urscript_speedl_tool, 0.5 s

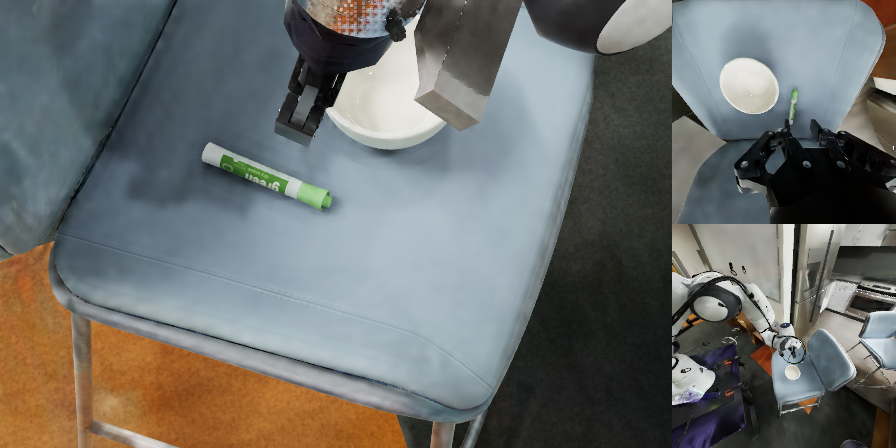R -17 673 447, -19 98 10, -35 3 -94, 43. Camera 823, 0 89 46, 100 0 0

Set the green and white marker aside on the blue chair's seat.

speedl(in_tool([-0.024, -0.007, 0.059, 0.00, 0.00, 0.07]), a=5)
rq_move(133)
